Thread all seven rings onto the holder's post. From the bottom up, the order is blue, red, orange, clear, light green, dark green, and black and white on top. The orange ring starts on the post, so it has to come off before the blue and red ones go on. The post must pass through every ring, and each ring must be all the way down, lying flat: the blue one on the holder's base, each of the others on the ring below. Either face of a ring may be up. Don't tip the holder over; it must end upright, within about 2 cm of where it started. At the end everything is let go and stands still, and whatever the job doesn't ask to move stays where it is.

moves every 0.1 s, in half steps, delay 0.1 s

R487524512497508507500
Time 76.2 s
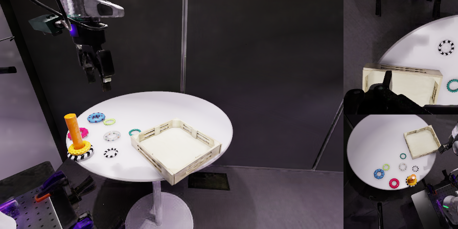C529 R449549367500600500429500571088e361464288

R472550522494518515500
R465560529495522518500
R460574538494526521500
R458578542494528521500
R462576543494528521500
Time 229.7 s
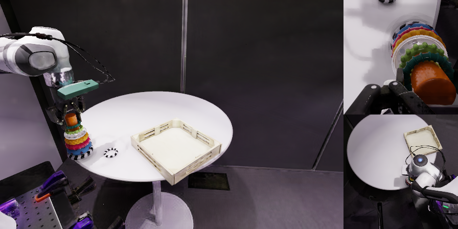C529 R400600401497600499455498411064e377459315

R508512501502500494490
R508506501503500493490
R508504501503498493490
R508504501501498492490
R505504498500500494490
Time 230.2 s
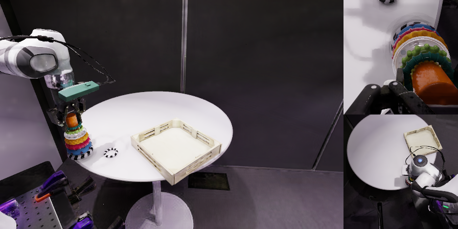C529 R401601401498600500456499410064e378459316

R503504499
hold
hold
hold
hold
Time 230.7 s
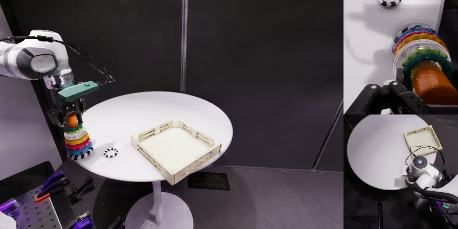C529 R401602401500600500455500411064e378459316

hold
R499498502500500500518
R499498502500500500518
R499498502500500500518
R499498502500500500511
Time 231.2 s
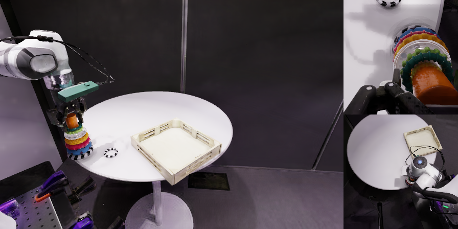C529 R401602401500600500455500411080e378459316

hold
hold
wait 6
R498454499
R498408499
R508366497
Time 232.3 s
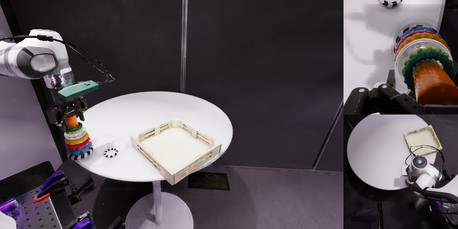C529 R401599402500600500455500411082e376459313

R516338491
R542368486
R562408483
R578450481500496506500
R584502481497496507500
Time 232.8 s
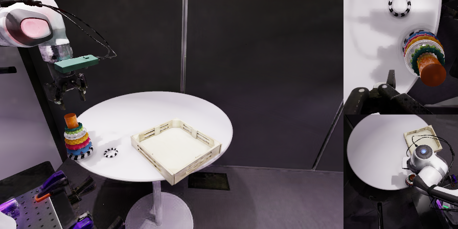C529 R411577403503600502453503412082e371460303

R587534486495494507500
R583558491495494507500
R566578500498494506500
R552592503500494506500
R542602503500492504500
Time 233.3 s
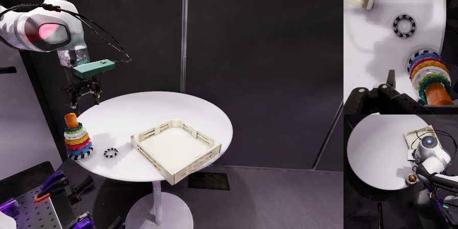C529 R422585401501600500452501412082e376459308

R530580501499492504500
R529582496499494504500
R531584497501494503500
R536592497
R531578493
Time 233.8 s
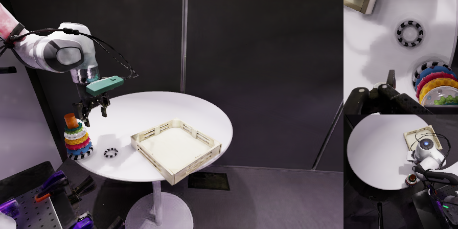C529 R426600402501600500453501412082e386460320

R530584490
R531586491
R533586493
R531578493
R526570495
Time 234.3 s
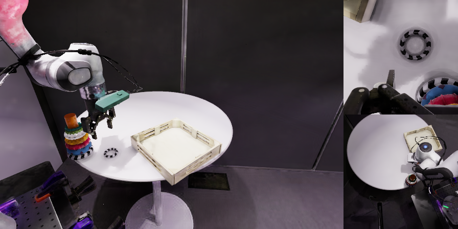C529 R430614401500600500455501411082e395463330

R524560499
R522550500
R520542499
R519536496
R517532496
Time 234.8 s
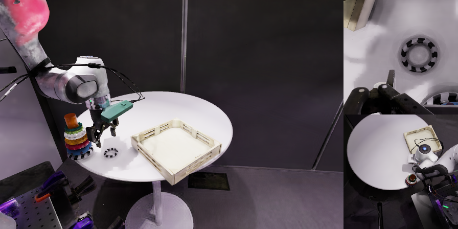C529 R432622401500600500455500411082e401467336

R517530496
R517528496
R515528495
R514524497
R512518496
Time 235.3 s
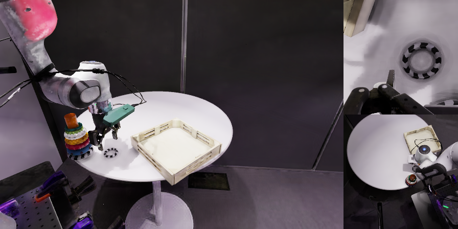C529 R433626401499600501455500411082e404469339

R510512495
R510508495
R510506495
R508506495
R505504498
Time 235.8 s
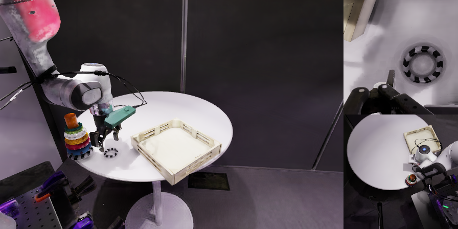C529 R434627401500600500455500411082e405469340

hold
hold
hold
hold
hold
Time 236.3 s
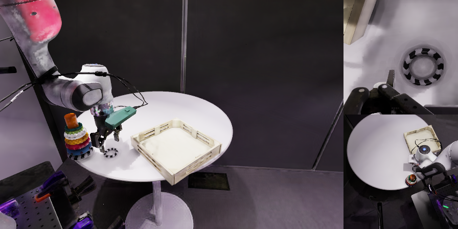C529 R434627401500600500455500411082e406470341

R498514499
R497524501
R496532500
R496534500
R497530503
R499526504
R500518504
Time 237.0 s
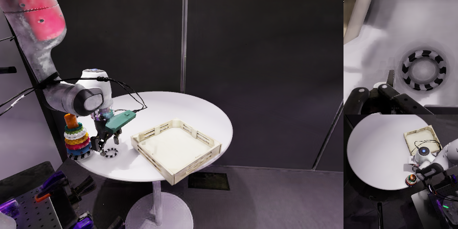C529 R433632401500600500455500410082e408472344

R501518503
R501518503
R499516502
R499512502
R499506502
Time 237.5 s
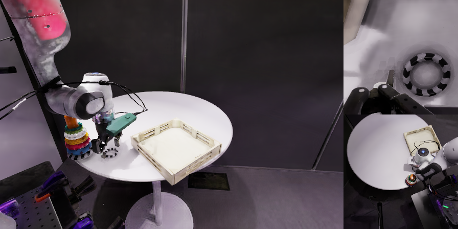C529 R433635401500600500455500410082e409474346

hold
hold
hold
hold
hold
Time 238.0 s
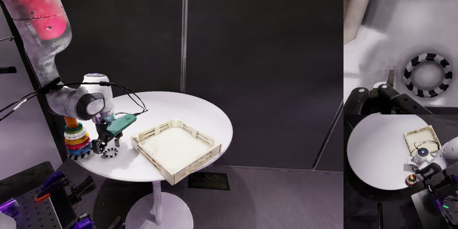C529 R434636401500600500455500411082e409475347

R498500499498500499460
R498500499498500499460
R498500499500500500460
R500500500499500502460
R501500498499500502460
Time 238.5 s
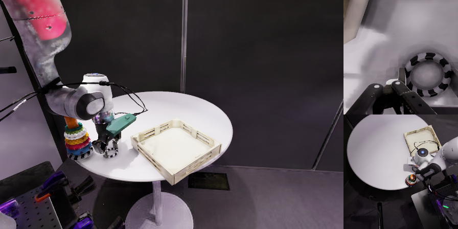C529 R433636401500600500455500411059e409475347

R501500498499500502460
R501500498499500502460
hold
hold
hold
hold
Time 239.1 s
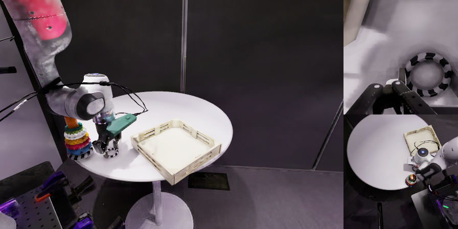C529 R434636401500600500454500411059e409474346

R492456499
R487414499
R479370498
R476340495
R468326488
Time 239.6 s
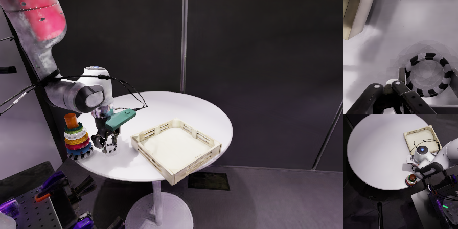C529 R432625404498600500454499411059e404470339

R464324477
R460330472
R460334472
R454340474
R447344477
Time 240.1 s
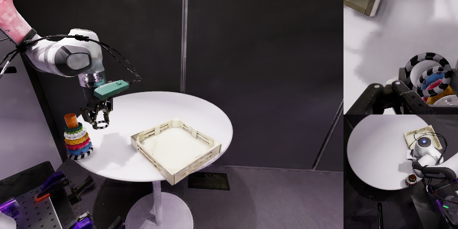C529 R427596403499600498454498411059e386460320

R427376483
R410408489
R402436492
R398468491
R404488489
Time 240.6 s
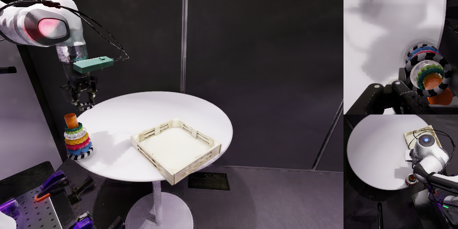C529 R414578403500600499457499410059e373459306

R413500488
R425502488502506501490
R446500490504506501490
R464508493504506500490
R479514494504506501490
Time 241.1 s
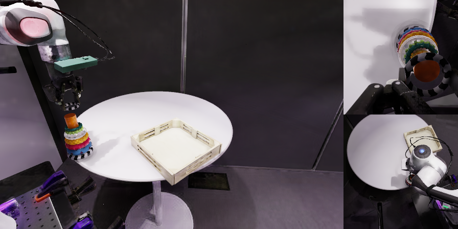C529 R403580402500600498457498410059e369460302

R485518494504506500490
R487520499506506500490
R488522504506506500490
R489524506508506501490
R488524508508504501490
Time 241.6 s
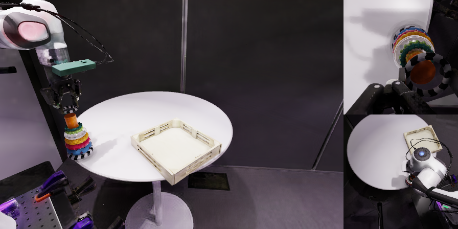C529 R402582400500600497457497410059e369460303

R490522509506504500490
R488516508506504500490
R490510509506504500490
R490506509506504500490
R493504508506506500490
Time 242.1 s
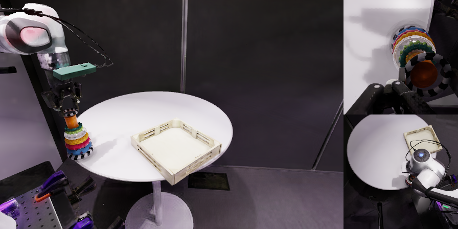C529 R402585400500600497457497410059e370460304

R493502508506506500490
R493502508506506500490
R492502505506504500490
R492502503
R496500500
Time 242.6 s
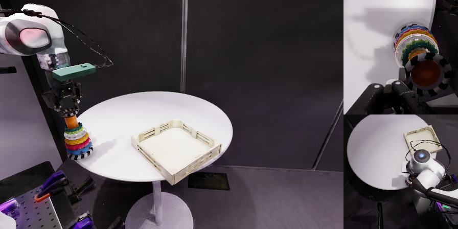C529 R401586402500600499455499411059e370460304

hold
R501496498
R503496499
R503496497
R503496497
R501498498
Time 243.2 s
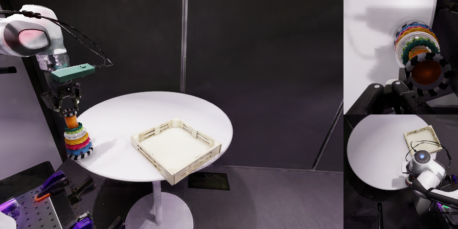C529 R401585402500600500454500411059e370460304

hold
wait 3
R498506499
R498510499
R497510501
R497516501
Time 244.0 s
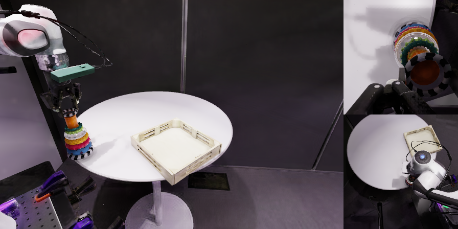C529 R401586401500600500455500411059e370460303

R499520504
R499522504
R498524506
R497526507
R497526507
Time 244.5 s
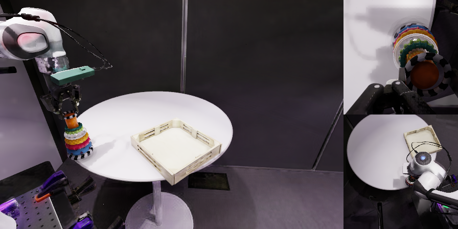C529 R401588400500600500455500411059e370460304

R497526507
R497528507
R497528507
R497528507
R497528507
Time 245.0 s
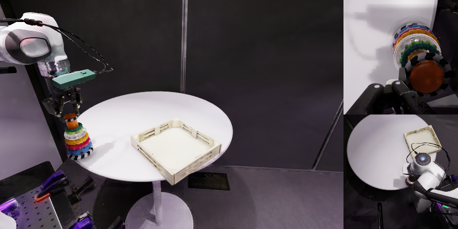C529 R401591401500600500454500411059e372459306

R497526507
R497528507
R498528506
R498528506
R498528506
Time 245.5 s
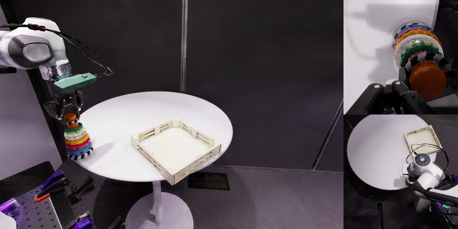C529 R401594401499600501454500411059e374459309

R498530506
R498528506
R498522506
R500518504
R500512504
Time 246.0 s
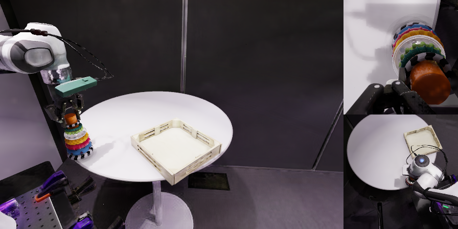C529 R400597401498600501454500411059e375459311

R500510504
R500510504
R500510504
R502508505
R505506504
R507504505
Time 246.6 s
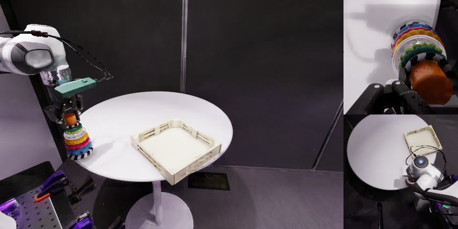C529 R400598401500600500455500411059e375459312

R507500505
R502498505
R500498504
hold
hold
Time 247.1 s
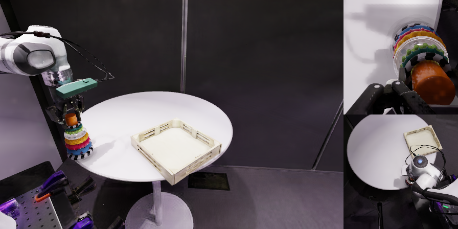C529 R401599402500600500455500411059e376459313

hold
hold
R501498498500500500518
R501498498500500500518
R501498498500500500518
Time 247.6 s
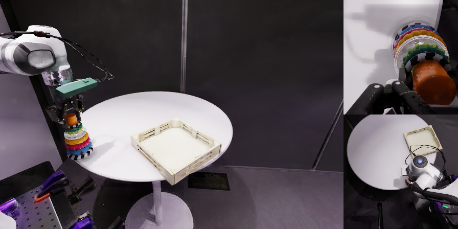C529 R401598402500600500455500411066e376459313

R501498498500500500511
hold
hold
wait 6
R499454497
R499412497
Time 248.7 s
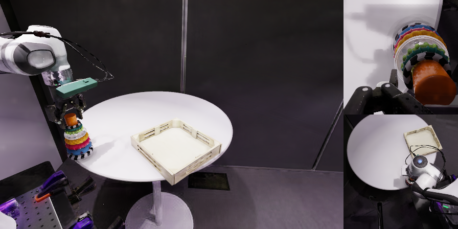C529 R401597402500600499455500411077e374459310

R499370497
R498346499
R493382497
R487428495
R483474494502496505500
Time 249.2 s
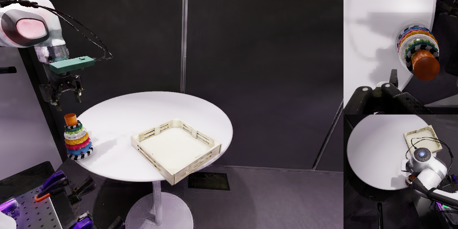C529 R403576402503600500453501412077e368460300

R482500495499496508500
R484508498499496508500
R484510498499496508500
R485508501501496509500
R489506500500496506500
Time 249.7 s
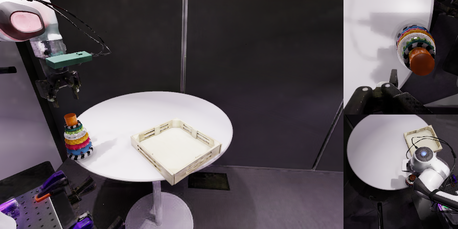C529 R401576401501600500454500411077e367461298

R493502502
R497500501
hold
hold
hold
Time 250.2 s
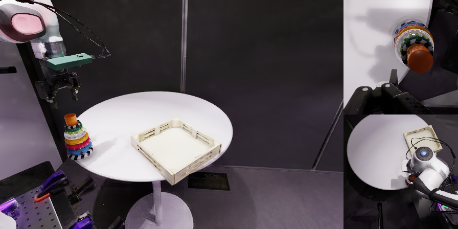C529 R400577401500600499455499411077e368460298

hold
hold
hold
hold
hold
